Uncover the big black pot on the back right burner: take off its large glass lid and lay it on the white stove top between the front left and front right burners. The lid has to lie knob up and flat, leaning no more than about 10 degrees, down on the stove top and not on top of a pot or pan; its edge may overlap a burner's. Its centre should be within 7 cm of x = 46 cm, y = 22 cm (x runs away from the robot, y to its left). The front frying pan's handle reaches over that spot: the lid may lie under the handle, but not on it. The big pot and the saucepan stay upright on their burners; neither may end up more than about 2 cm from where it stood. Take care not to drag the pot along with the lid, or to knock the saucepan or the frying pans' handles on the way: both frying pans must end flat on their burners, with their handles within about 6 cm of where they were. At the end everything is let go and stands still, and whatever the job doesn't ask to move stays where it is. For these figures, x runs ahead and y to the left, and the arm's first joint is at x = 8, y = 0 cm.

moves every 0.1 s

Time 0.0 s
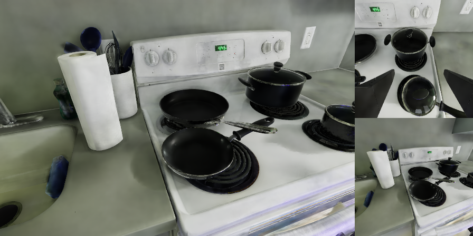C531 R636524388476563573595500531086

R498500505
R494501519502502500500
R488503537505504500500
R481507554508505500500
R475511565509506501500
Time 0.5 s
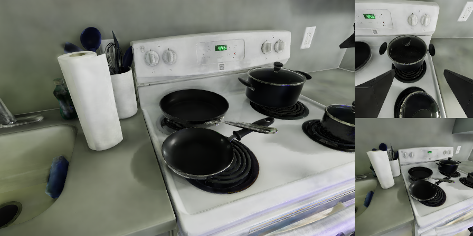C531 R630527404480558579596497527086

R471515570510507502500
R467520570510508502500
R465524566511509503500
R466527559511508503500
R469528550510507504500
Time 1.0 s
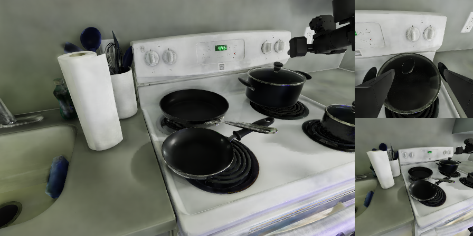C531 R613540436489542590599497514086

R473526539508506504500
R480520528506505503500
R489512516504503502500
R496505506
hold
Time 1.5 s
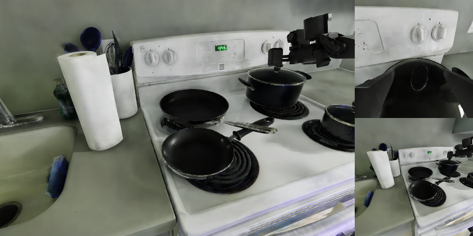C531 R605548446492535593600500508086

hold
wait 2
R500503503
R499507506
R500509508
R499510508
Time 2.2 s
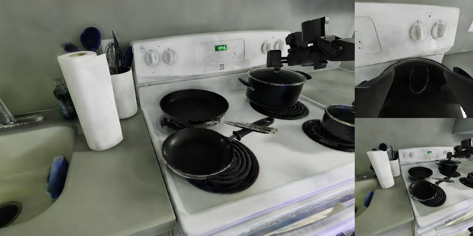C531 R605550449493535593600500508086

R499509508499500500495
R499509508499500500495
R500508509500500500490
R500508509500500500490
R499505506500500500490
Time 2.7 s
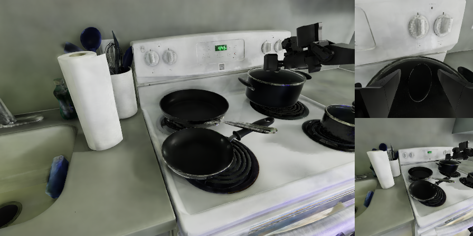C531 R605554453493536593600500508066

R499503504500500500493
R499504505500500500491
R500504504500500500490
R500501501500500500490
R500501500500500500490
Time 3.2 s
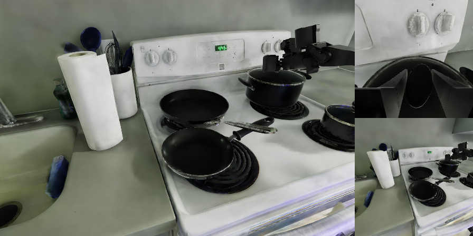C531 R605556454493536593600500507043

R500500500500500500490
R500500500500500500490
R500499500500500500490
R500500500500500500495
R500500500500500500490
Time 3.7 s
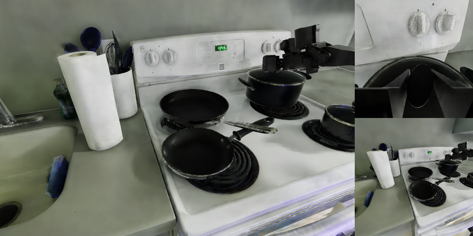C531 R605556454493536593600500508032

R500500500500500500490
R500500500500500500495
R500500500500500500490
R500500500500500500495
R500500500500500500495
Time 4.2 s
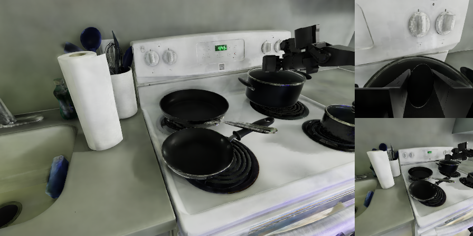C531 R605556454493536593600500508031

R500494500500500500495
R500488499501500500505
R500489499
R500487498
R501481497
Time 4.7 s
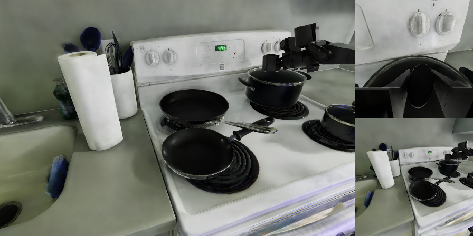C531 R605555454493538592600499508032

R501479496
R501479497
R501485498
R500490499
R500494500
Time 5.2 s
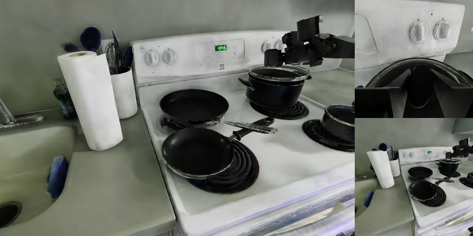C531 R605550453493537592600499508032

R500493499
R500493499
R501493500
R501494500
R500496499
R500498499
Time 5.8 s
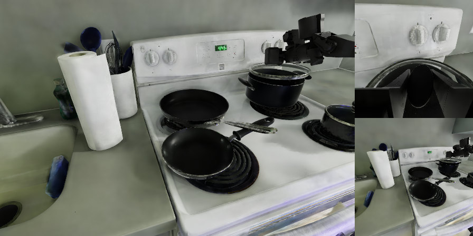C531 R605548453493536593600500508032

hold
hold
hold
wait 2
R499499498
R496497493500499500500
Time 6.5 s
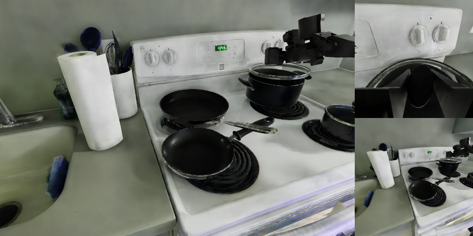C531 R605548452493536593600499508032

R490495486500497500500
R485492477500495500500
R481490469500493500500
R480489462500492500500
R479490456501491500500
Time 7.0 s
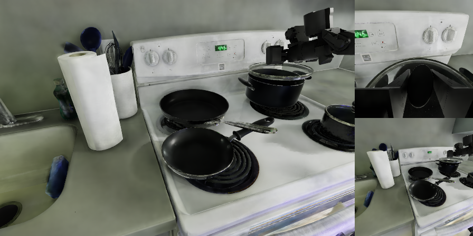C531 R597544438484536592598500518032

R480491449501489500500
R481494444501488500500
R483496439501488500500
R488500437501488500500
R491505435500487500500
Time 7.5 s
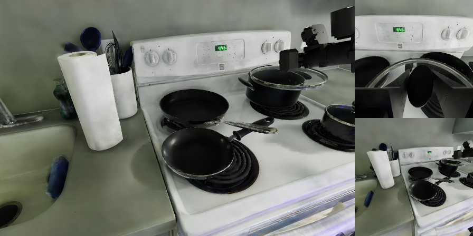C531 R589540408465534587593500537032

R494509435500487501500
R499513435501488500500
R502517437501488500500
R504520440501487500500
R507524445501488500500
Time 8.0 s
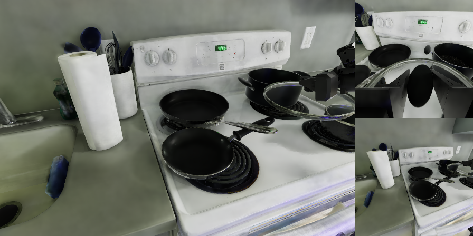C531 R591547377446532578583500556032

R509526449501489500500
R509528455500489500500
R509526460500490500500
R508526466501491500500
R507523472501493500500
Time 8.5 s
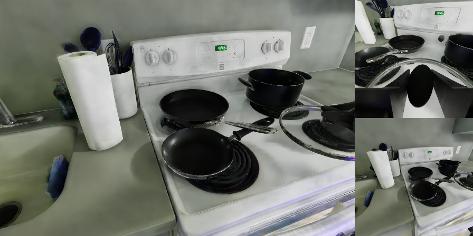C531 R596559356434530568572500570032

R506519479500494500500
R504515485500496500500
R502509491
R501504496
hold
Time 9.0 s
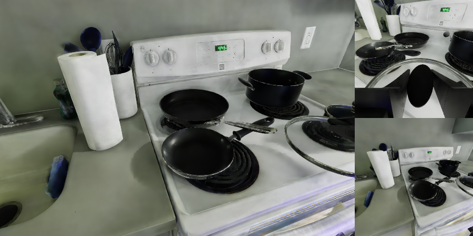C531 R598564351431530566569499573032

hold
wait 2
R498507502
R497511505
R497514505
R497513506500501500500
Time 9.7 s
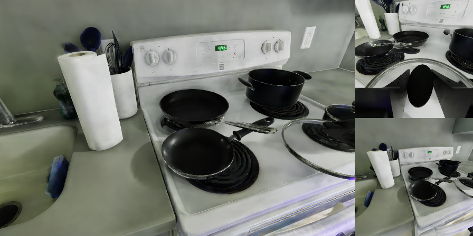C531 R597568352431530566569500572032

R496513507
R496511508500502500500
R495511509
R494509510500502500500
R495509511
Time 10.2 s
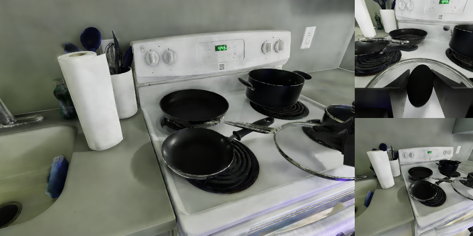C531 R594573357433530568571500570032

R495508511500502500500
R494506512500503501500
R494505512
R494503513500502500500
R493503513500502500500
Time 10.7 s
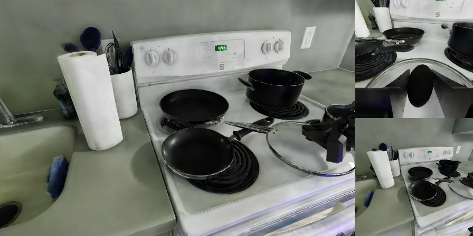C531 R592576363436530571574500567032

R493502513500503500500
R493502513
R494502512500502500500
R495502511
R495500508500502501500
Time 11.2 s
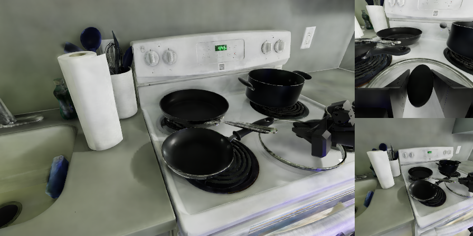C531 R589578369439530573576500565032

R496502507
R496503507
R497503507500501500500
R497503507
R497501506
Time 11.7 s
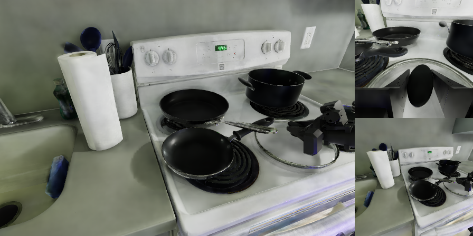C531 R587579372440530574578500563032

R497501505501501500500
R498502503
R498504502
R499503502
R499504502
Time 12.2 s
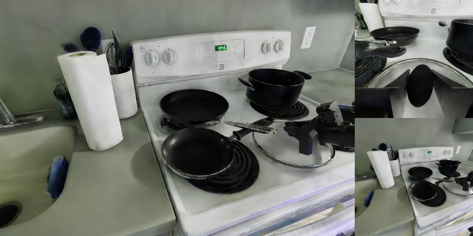C531 R586581374441530575578500562032

R499503501
R499503501
R499504501
R499504501
R499503501
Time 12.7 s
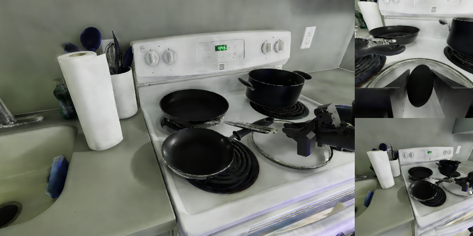C531 R586582374441530575578500562032

R499503500
R500504500
R500504500
R500505500
R500505500
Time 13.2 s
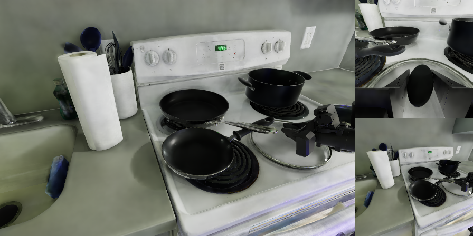C531 R586583375440528575578500562032

R500504500499500499534
R501504500499500498534
R500503500499500499523
R500504499
R500503499
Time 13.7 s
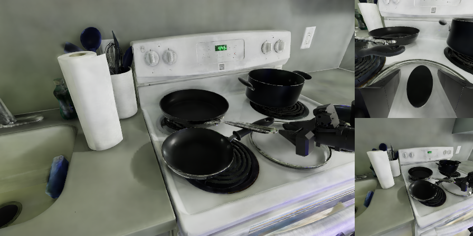C531 R586583375441528575578500562064

R501503499
R501502499
hold
hold
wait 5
R500497500
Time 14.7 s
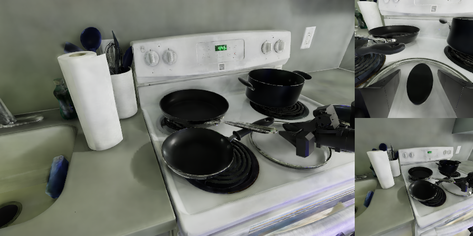C531 R586583375441529575578500562064

R501488498
R502476495500499500500
R504466492500498500500
R507462489500497500500
R510461486500497500500
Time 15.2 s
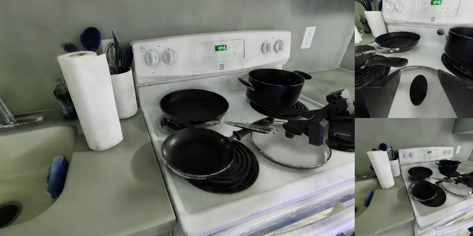C531 R588569371439529574577500564064

R512465486500497500500
R512471487
R508483491
R503493496
hold
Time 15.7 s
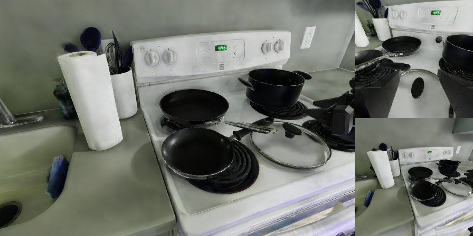C531 R592560366437529572575500566064

hold
hold
hold
hold
hold
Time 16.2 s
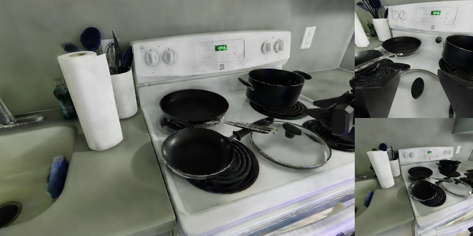C531 R592559367437529572575500566064

hold
hold
hold
hold
hold
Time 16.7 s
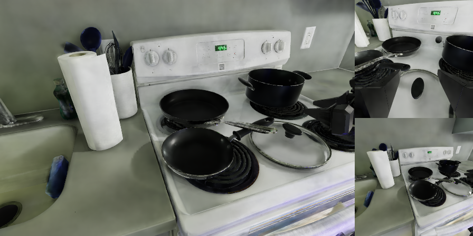C531 R592559367437529572575500566064

hold
hold
hold
hold
hold
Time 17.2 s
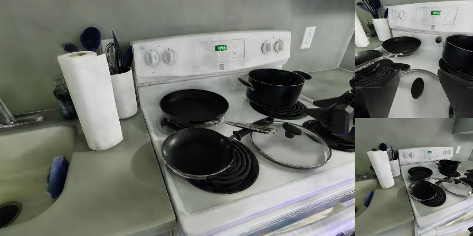C531 R592559367437529572575500566064

done
